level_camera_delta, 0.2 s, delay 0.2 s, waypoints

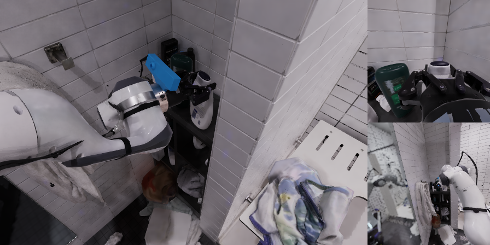R 75 486 588, 82 8 56, 56 0 -83, 69. Camera 824, 0 76 64, 100 0 0

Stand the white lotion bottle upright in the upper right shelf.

R452497458501494499460
